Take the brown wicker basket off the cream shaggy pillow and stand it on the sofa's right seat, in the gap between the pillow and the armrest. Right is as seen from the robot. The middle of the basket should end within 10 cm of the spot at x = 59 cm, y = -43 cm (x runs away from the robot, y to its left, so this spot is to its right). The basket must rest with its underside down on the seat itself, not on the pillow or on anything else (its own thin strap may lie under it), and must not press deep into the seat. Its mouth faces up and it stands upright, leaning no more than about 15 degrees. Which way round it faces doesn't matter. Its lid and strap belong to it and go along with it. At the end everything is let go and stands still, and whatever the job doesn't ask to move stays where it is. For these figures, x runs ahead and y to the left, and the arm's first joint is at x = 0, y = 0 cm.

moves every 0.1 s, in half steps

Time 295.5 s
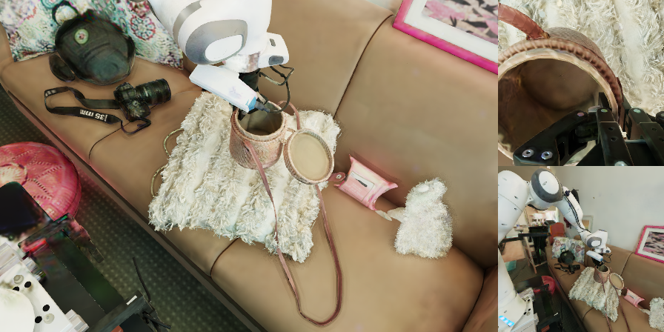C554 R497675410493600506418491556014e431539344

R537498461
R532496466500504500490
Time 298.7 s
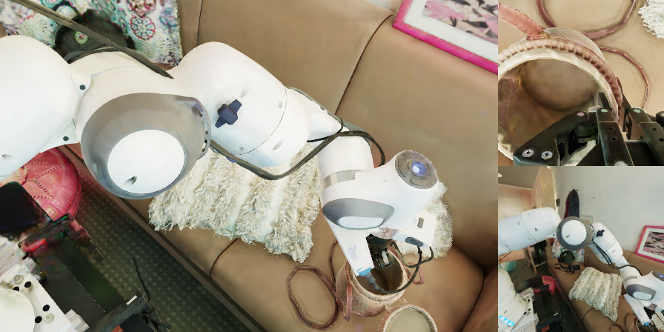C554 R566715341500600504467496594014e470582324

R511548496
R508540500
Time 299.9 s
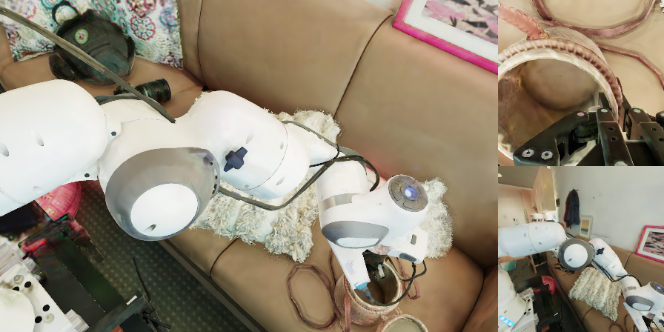C554 R568729341500600504466496594014e472597321

R500506500
R502504502
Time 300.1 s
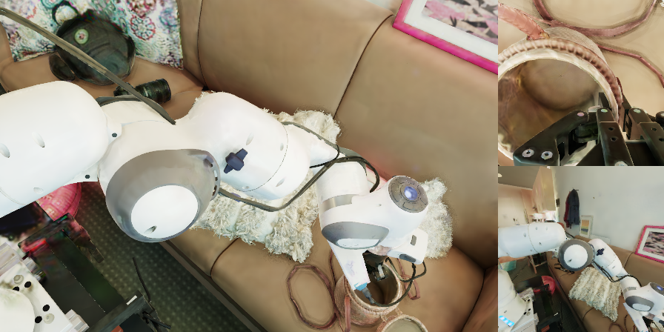C554 R568729341500600504466496594014e472597320

hold
hold
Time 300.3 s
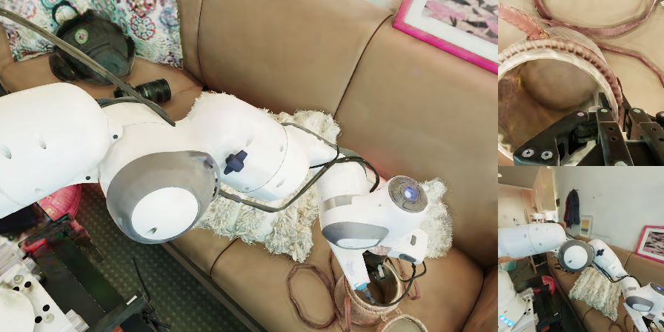C554 R568729341500600504466496594014e472598320

hold
hold
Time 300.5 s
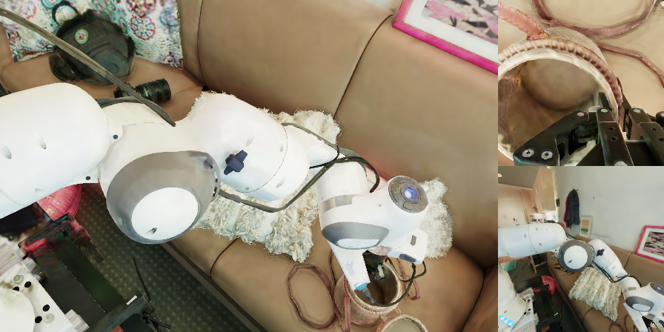C554 R568729341500600505466496594014e472598320

hold
hold
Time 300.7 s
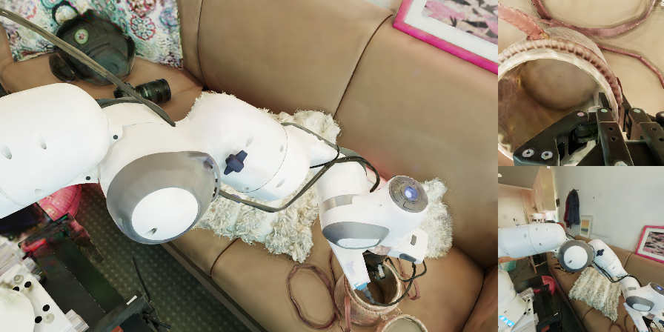C554 R568729341499600505466496594014e472598320

hold
hold
R500500500500500500536
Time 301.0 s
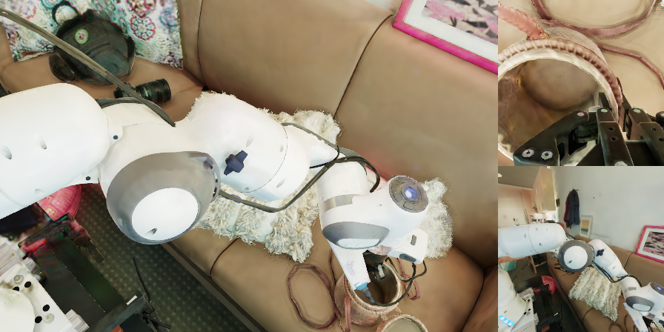C554 R568729341499600505466496594014e472598320

R500500500500500500536
R500500500500500500534
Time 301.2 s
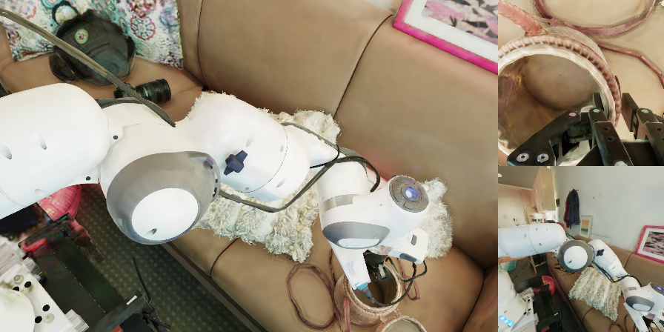C554 R568729341500600505466496594030e472598320

R498500500500500502524
R498500500500500500514
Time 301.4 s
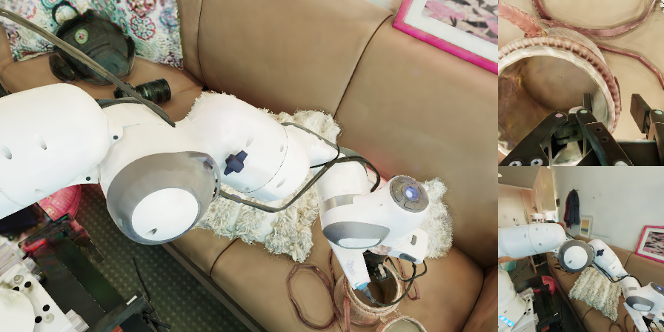C554 R568729341499600504466495594047e472598320

R500500500500500500505
hold
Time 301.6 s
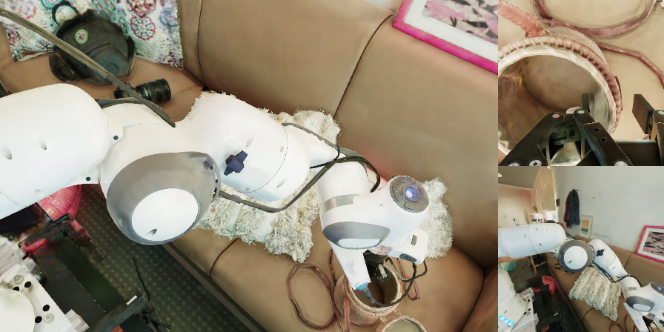C554 R568729341499600504466496594049e472598320

hold
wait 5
R500474500
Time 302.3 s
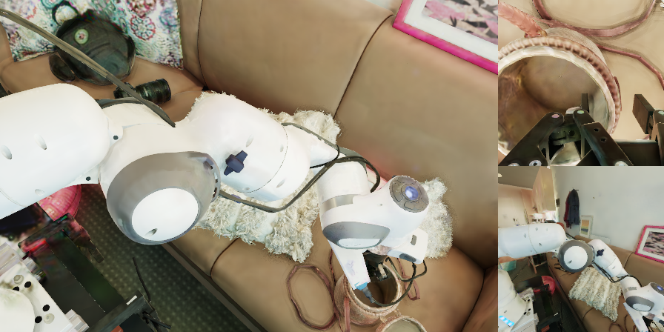C554 R568729341499600504466495594050e472597320

R500448500
R498420500500500500539
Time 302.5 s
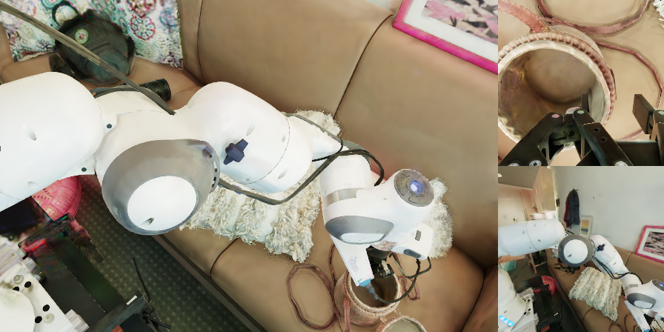C554 R568722341499600505466495594051e472591321

R497414497500500500539
R495414495500500500536
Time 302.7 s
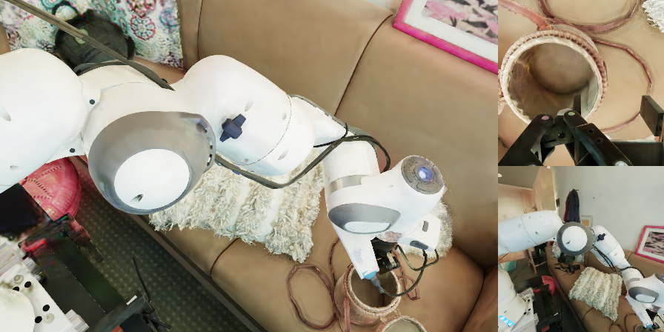C554 R568713341499600505466495594068e471582322

R495414495500500500526
R495420497498500502516
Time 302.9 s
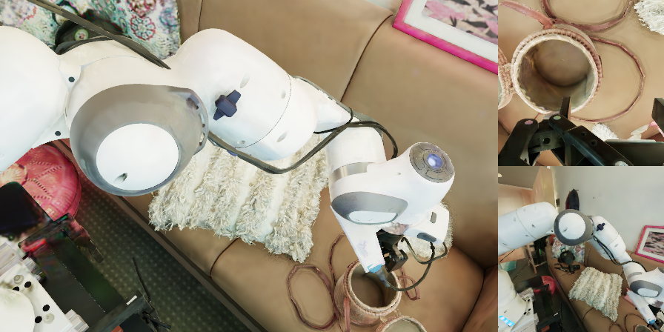C554 R568703341499600506466494594086e470575323

R497428497498500502506
R498464498
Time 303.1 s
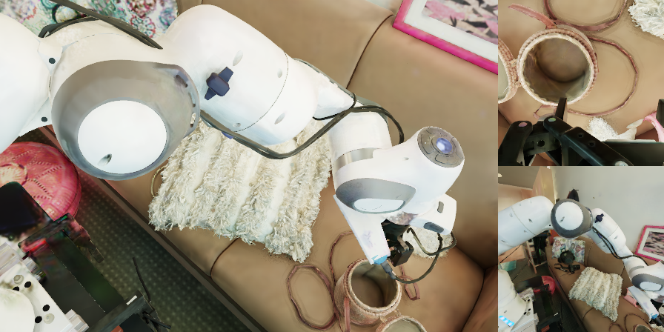C554 R568697342499600505466494594089e469570323

R497492495
R497510495
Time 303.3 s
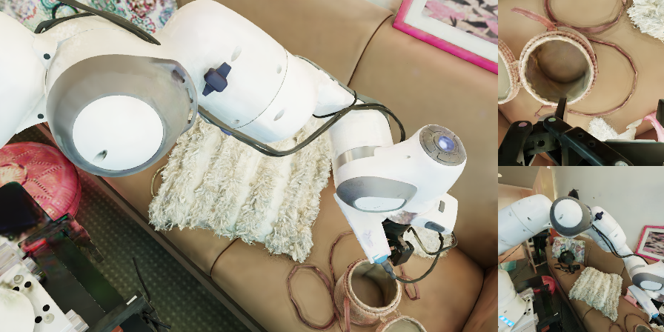C554 R568696341498600505467495594089e469569323

R502504498
hold
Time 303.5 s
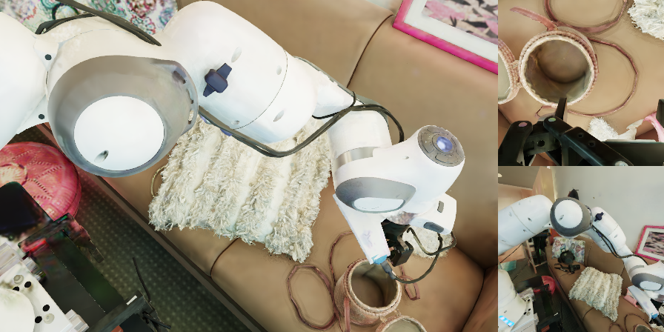C554 R568697341499600505466495594089e469569323

hold
hold
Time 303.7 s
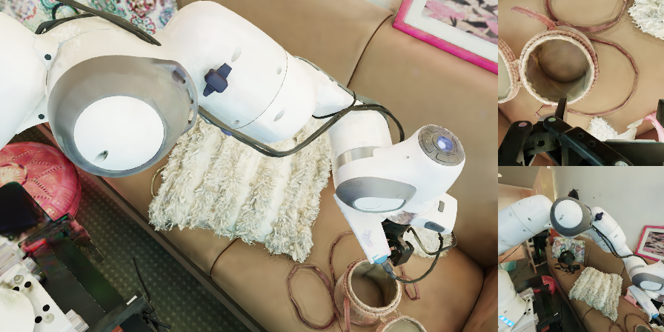C554 R568697341499600505466495594089e469569323

hold
hold
